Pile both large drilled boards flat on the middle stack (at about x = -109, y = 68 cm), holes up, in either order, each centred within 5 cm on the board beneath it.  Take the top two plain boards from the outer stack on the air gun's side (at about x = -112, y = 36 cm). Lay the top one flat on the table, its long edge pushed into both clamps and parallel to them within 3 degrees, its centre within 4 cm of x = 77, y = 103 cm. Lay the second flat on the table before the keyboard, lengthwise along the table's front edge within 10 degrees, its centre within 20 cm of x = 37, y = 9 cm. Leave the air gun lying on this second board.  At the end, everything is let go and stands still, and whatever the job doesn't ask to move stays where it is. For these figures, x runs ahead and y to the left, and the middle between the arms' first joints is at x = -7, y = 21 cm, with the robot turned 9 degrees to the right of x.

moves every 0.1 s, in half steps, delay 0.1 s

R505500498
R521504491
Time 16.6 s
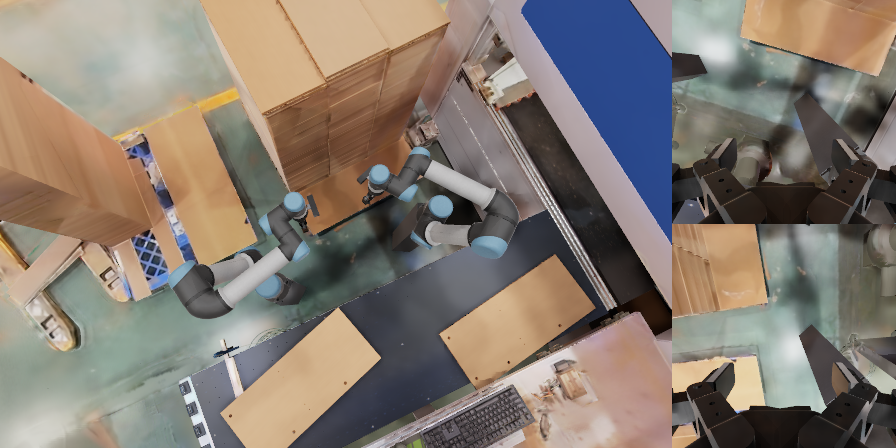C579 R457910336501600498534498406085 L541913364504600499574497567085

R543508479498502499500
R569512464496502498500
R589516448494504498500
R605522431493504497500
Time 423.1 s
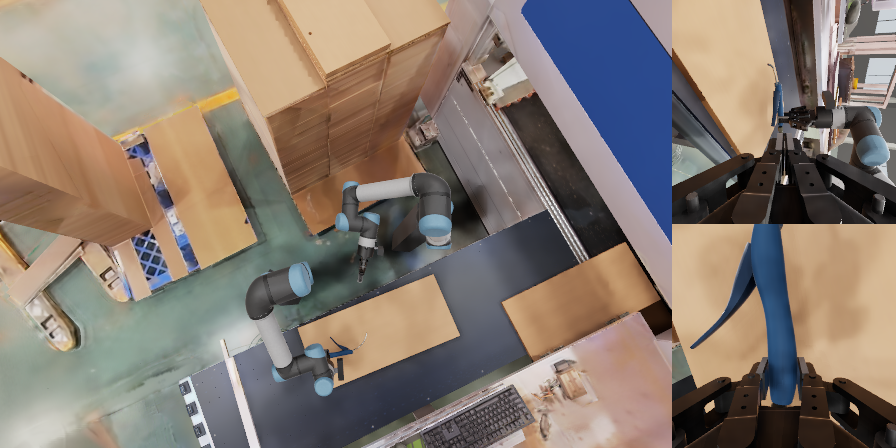C579 R488964182501597524507524403024 L522927267482534408494406466001

R679500545467482501490
R656498552471486497490
R622498551478488495490
R576500536486494496490
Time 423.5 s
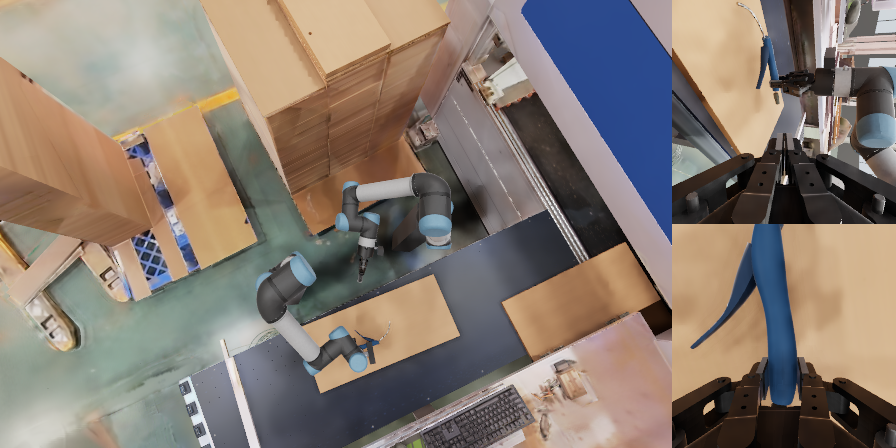C579 R516964188499600506517506402024 L522927267482534408494406466001

R534500517494498500490
R508502501
hold
R501504498
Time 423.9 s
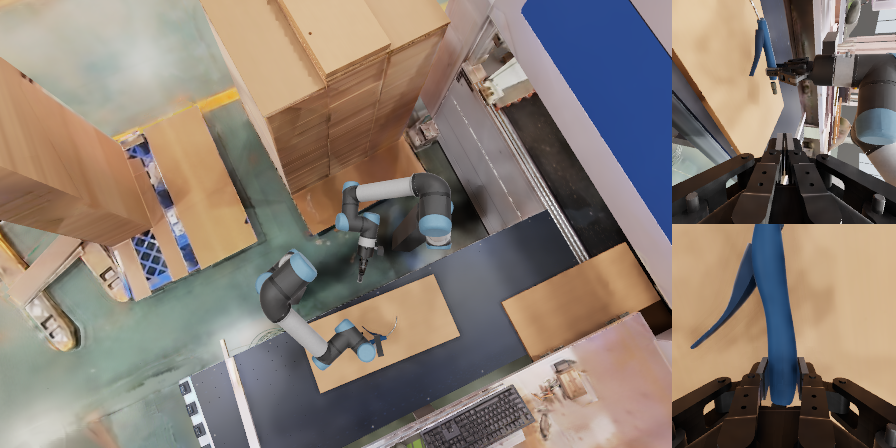C579 R526963193500600499520499402024 L522927267482534408494406466001

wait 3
R500508500
R500514500
R500518500
R500518500
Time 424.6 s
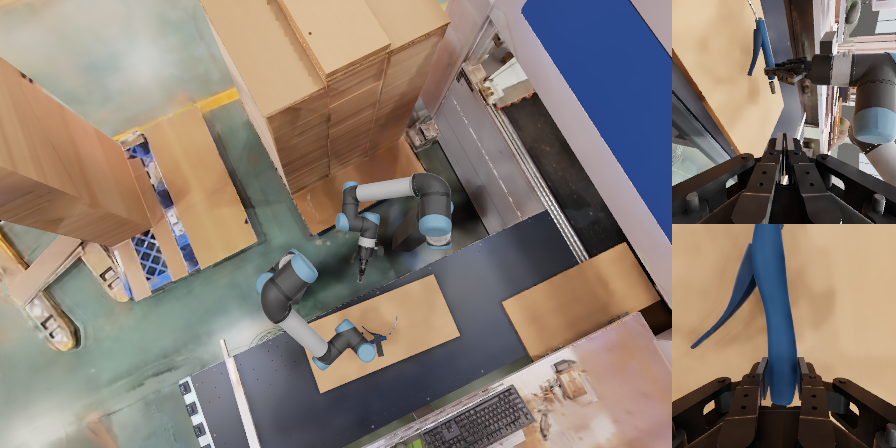C579 R526965193500600499520499402024 L522927267482534408494406466001

R497516501
R497516501
R497512503
R499512502
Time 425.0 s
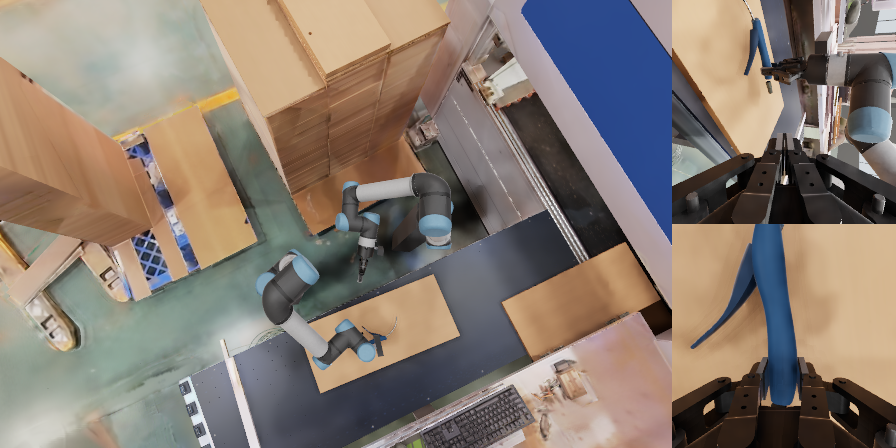C579 R526967192500600499520499402024 L522927267482534408494406466001

R497510503
R497512501
R497510503
R499510502
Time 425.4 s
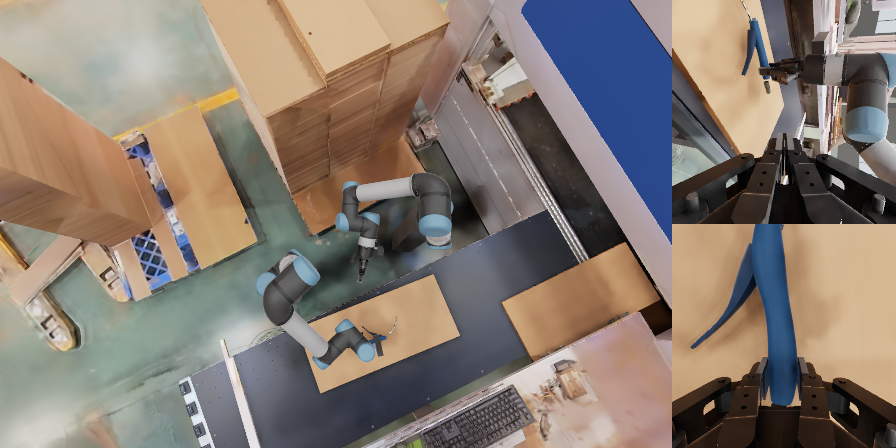C579 R526969192500600499520499402024 L522927267482534408494406466001

R499510502
R497510501
R497508501
R497508503
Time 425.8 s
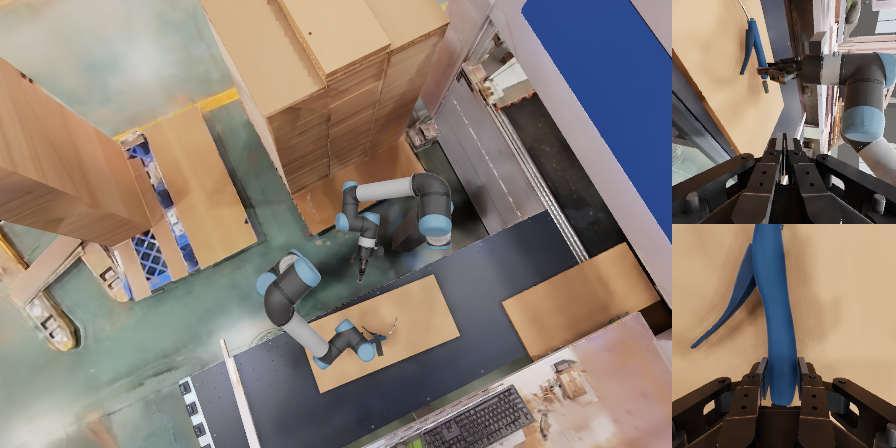C579 R526970192500600499520499402024 L522927267482534408494406466001

R498508504
R498508504
R499508502
R497508501
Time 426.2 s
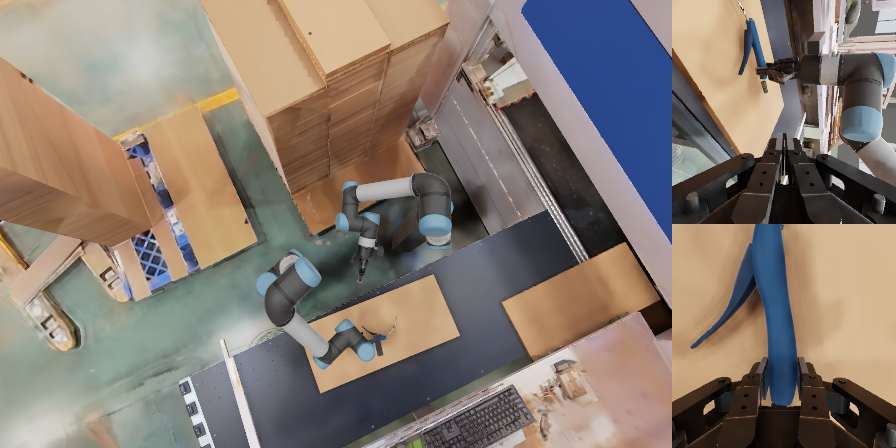C579 R526971192500600499520499402024 L522927267482534408494406466001

R497508501
R497508503
R497508503
R497506503
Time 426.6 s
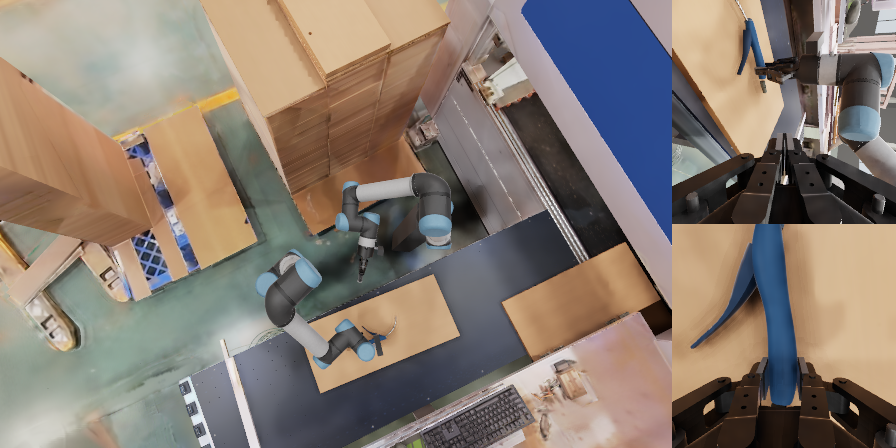C579 R526972192500600499520499402024 L522927267482534408494406466001

R499504502
hold
hold
R497502501502500501526
R497500501502500501526
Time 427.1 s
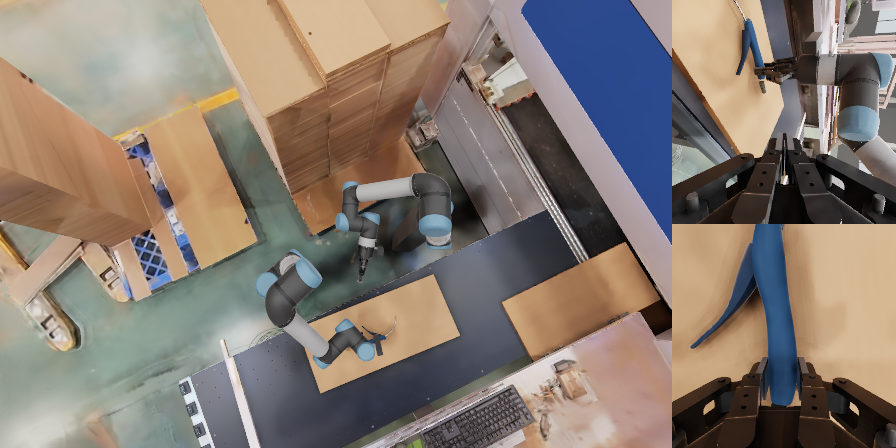C579 R526972193500600500520500402024 L522927267482534408494406466001

R500500500500500500526
R500500500500500500518
R500500500500500500507
hold
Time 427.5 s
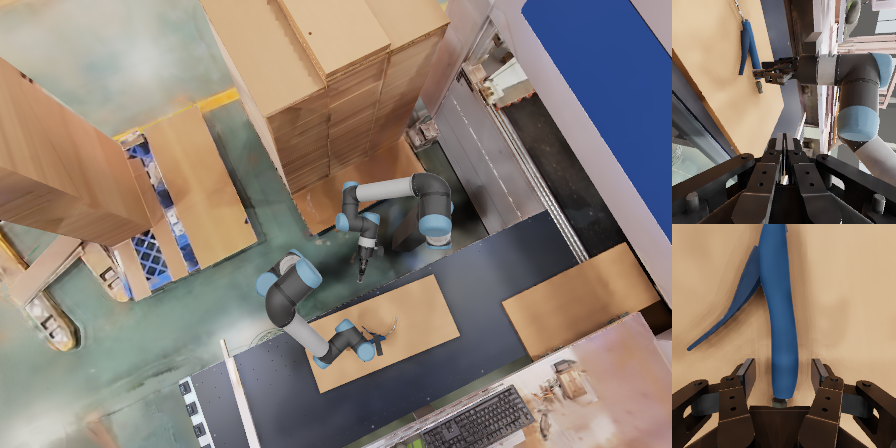C579 R526973193500600500520500402050 L522927267482534408494406466001

hold
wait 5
R501456498
R500412500
R501378498
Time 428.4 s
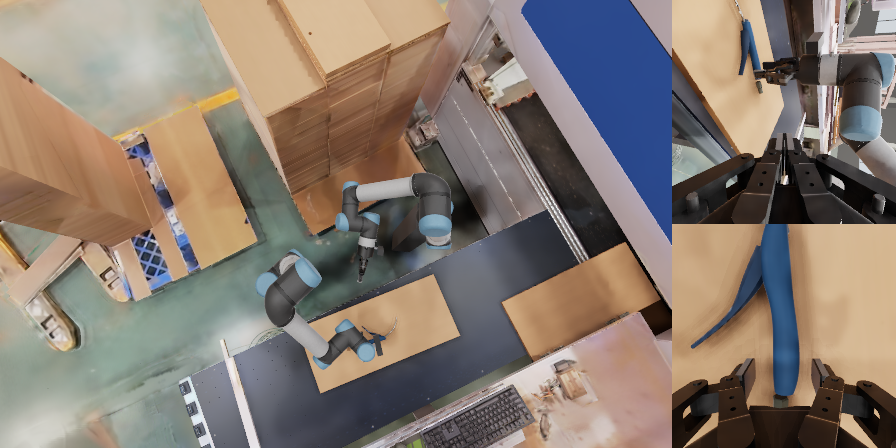C579 R526969193499600500520500402050 L522927267482534408494406466001

R500378500
R503378499
R500378500
R500422500
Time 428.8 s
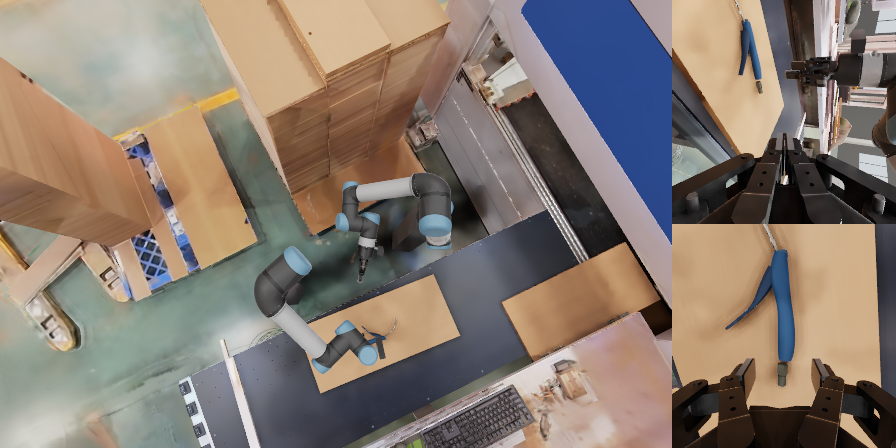C579 R526950193499600500520501402050 L522927267482534408494406466001

R500464500
hold
hold
hold
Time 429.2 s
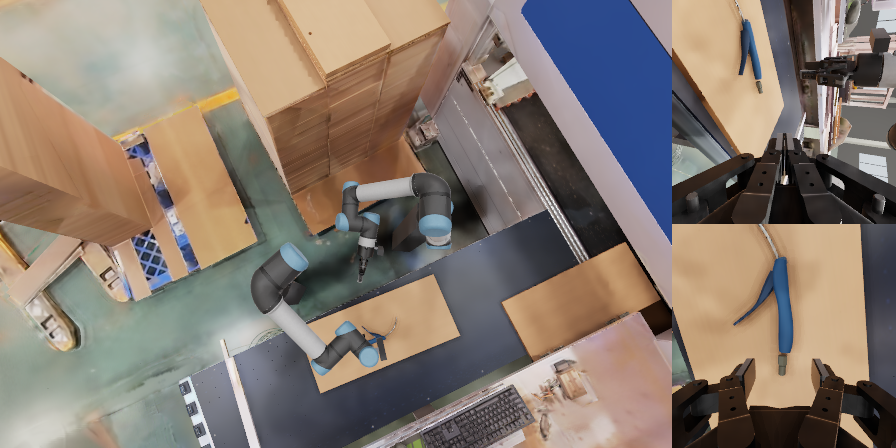C579 R526940193500600500520500402050 L522927267482534408494406466001

hold
hold
hold
hold
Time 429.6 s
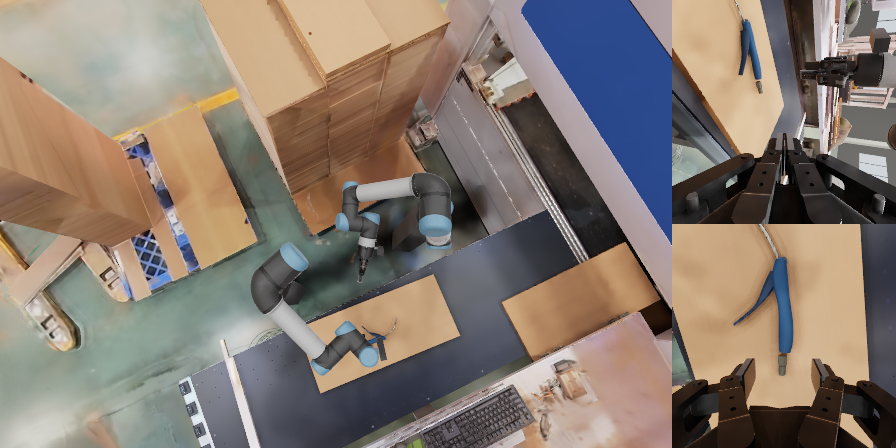C579 R526940193500600500520500402050 L522927267482534408494406466001

hold
hold
hold
hold
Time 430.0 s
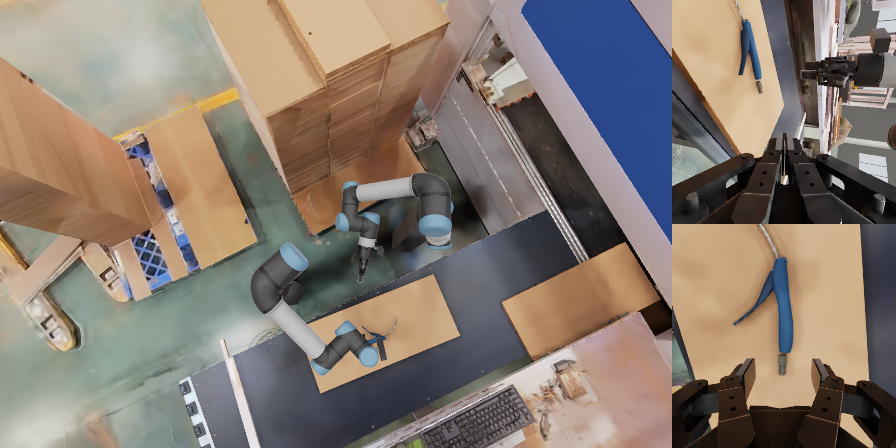C579 R526940193500600500520500402050 L522927267482534408494406466001

hold
hold
hold
hold
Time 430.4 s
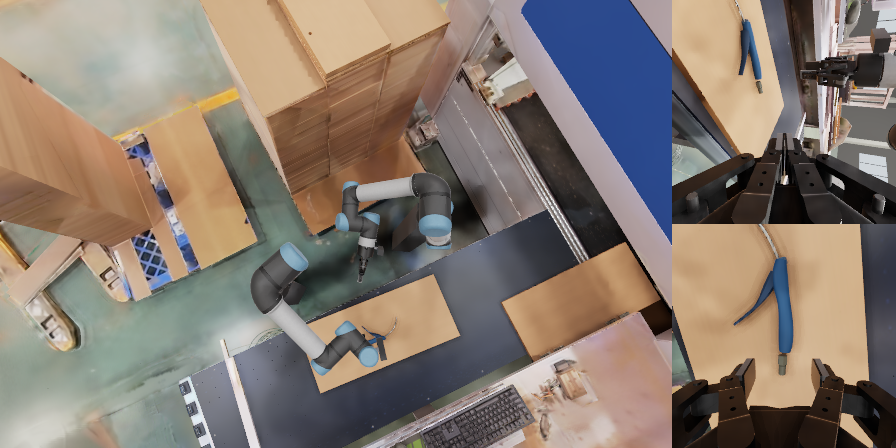C579 R526940193500600500520500402050 L522927267482534408494406466001

done
